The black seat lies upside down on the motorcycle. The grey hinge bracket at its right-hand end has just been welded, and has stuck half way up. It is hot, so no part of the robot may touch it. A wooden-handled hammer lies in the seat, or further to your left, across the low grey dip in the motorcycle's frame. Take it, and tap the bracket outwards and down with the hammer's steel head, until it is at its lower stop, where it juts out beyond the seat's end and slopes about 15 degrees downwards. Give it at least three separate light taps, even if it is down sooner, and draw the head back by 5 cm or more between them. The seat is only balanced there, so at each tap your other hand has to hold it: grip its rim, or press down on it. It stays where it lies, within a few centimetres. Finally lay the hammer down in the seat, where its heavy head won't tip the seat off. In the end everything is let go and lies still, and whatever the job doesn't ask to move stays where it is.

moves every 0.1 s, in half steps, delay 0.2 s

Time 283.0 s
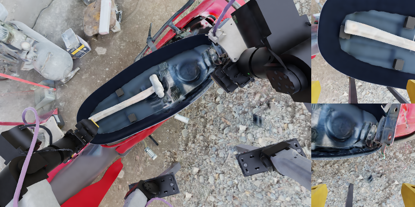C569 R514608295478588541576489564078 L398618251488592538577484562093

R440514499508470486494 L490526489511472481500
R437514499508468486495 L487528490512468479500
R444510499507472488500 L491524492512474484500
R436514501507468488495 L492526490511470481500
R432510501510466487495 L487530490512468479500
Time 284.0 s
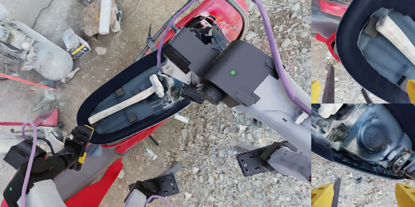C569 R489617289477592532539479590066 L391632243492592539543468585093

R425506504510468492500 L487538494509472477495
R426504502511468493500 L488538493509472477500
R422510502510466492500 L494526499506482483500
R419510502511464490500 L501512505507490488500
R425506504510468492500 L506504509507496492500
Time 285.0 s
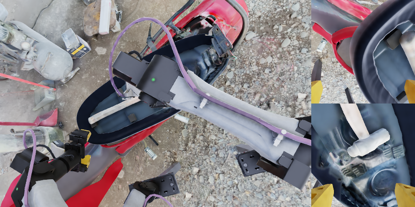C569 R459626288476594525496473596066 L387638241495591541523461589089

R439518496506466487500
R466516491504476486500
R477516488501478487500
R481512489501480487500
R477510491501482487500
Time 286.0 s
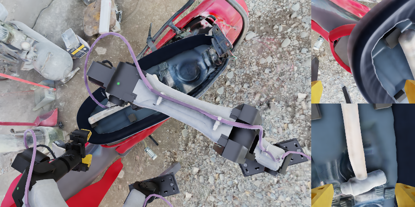C569 R442631288476594523471471591066 L387639242496591542521460589089

R491514488500488488500
R498514487497490489500
R503512490497494489500
R506508490498496492500
R508508491498496492500
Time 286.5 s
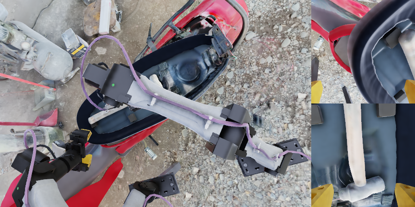C569 R439632288476595522466471589066 L387639242496591542521460589089

R508508491498496492500
R508508491498496492500
R505506491499498495500
R504506493
R502504497
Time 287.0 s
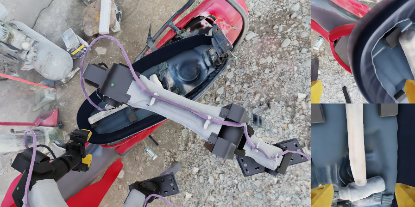C569 R440632287478595521464472589066 L387639242496591542521460589089

hold
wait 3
R497526505 L501516505
R493550508 L504532512
R489568510500498500500 L507548519500500500493
R479552515505498508500 L507552523501500503493
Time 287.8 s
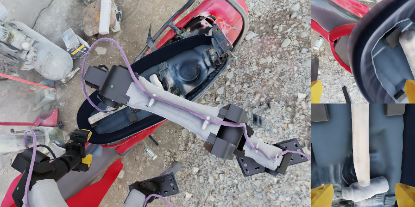C569 R441638286483597519462476590066 L388640241497591541520460589089

R471518517507498516500 L497538524503502507500
R469504521509500520491 L493534524502500508500
R470500522507500519491 L491532523502500508500
R476502520507500516495 L494536522502500508500
R482494515504500512500 L492526516500500507500
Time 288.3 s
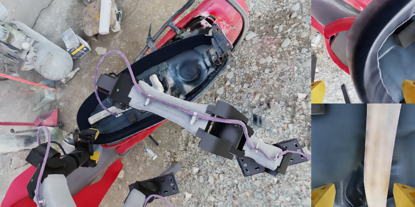C569 R440650287485597519461477589057 L391648244500591541520460589083

R483494513504500512493 L491522515502500508493
R484496514503502511493 L491520515502500508493
R486502515503502511500 L494524513500500507500
R487506513502502508500 L496526514499500506500
R486510512502502508500 L496524514500500507500
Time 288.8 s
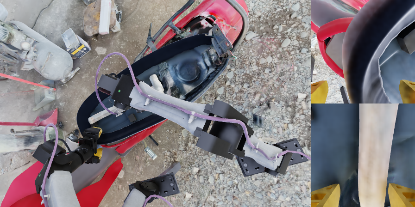C569 R438652288483596520461475589051 L391652246499591542519459589076

R486512512502502508500 L494524513500502507500
R486512515502502508500 L494518510500500507500
R486512515502502508500 L493512508500500507500
R486512512502502508500 L494508506500502507500
R486512512502500508500 L494508506499502506500
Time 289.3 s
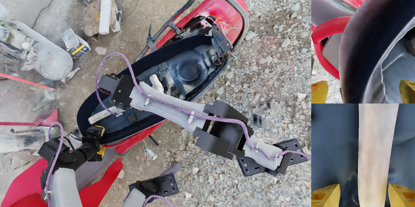C569 R438652288483596520461475589051 L391654247499591542519459589076

R486512512502502508500 L495508504499502506500
R487512513502502508500 L495508504499502506500
R486512512502502508500 L495508504
R486512515502502508500 L496504502
R486512512500502507500
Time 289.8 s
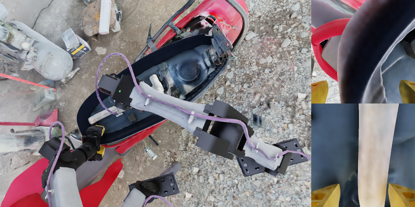C569 R438652288482596520461475589051 L391655247498591541520460589076

R487512513502502508500
R486512512502500508500
R486512512500500507500
R486512512500500507500
R486512512500500507500
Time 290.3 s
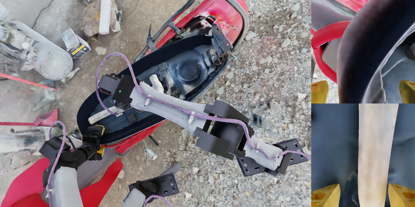C569 R438652288482596520461475589051 L390655248497591541521460589076

R484510511500500507460 L503502499500500500460
R484508511500500507460 L503500499500500500460
R490510501497500505469 L501500498500500500460
R496512500496500502470 L502502497500500500460
R496512500496500502470 L502502497500500500460
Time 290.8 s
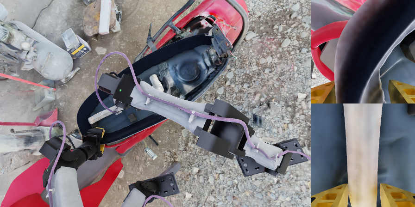C569 R437651290480595523463471588031 L390655248497591542521459589051

R496512500496500502470 L502502497498500499460
R496512500
R496510500 L502502497
R497510498
R495510497
R495510497
R495510497
R495510497
R495510497
R495510497
R495510497
R500478496495506511490
R504446493494512517490
R511416493493516526490
R520386491492522533490
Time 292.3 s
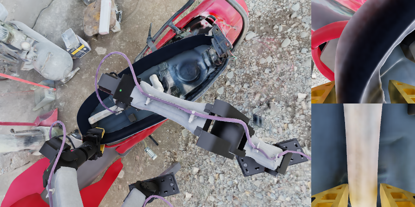C569 R437651290480595523463471588031 L390655248497591542521459589051

R531368495492530544490
R538354500495534551490
R529360506501528545490
R530354520504532551490
R530354535508536556490
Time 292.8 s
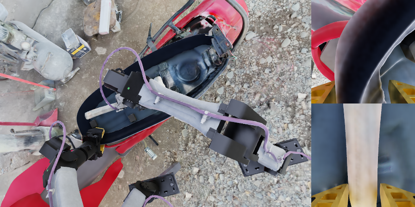C569 R442647287472594517476476594031 L390655248497591542521459589051

R536350541510540565490
R517350541514532558490
R492356537520520552490
R484350537520520559490
R498346538519526568490
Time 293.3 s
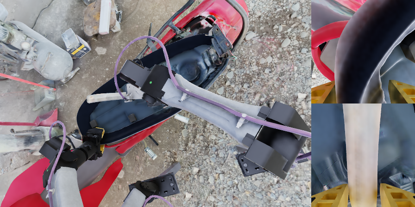C569 R452642291466592519498479598031 L390655248497591542521459589051

R502348532518524563490
R494348534522518556490
R473354533526510549490
R484352535524516557490
R488360530523514551490
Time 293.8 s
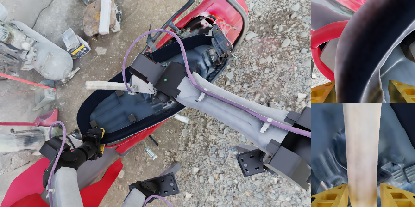C569 R455638293458588523510480597031 L390655248497591542521459589051

R506346536522522560490
R497344536526518558490
R487348532526514553490
R476354528526508549490
R469362523527504544490
